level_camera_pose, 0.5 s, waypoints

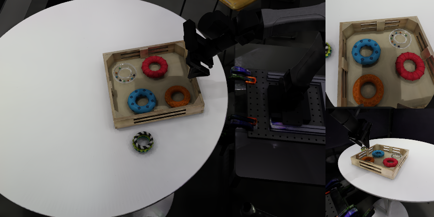R 90 939 705, -72 70 0, -5 -5 100, 54. Camera 1071, 0 86 51, 100 0 0
R523735426428570500495495600054

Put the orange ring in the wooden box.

R532731426425566500495494600060
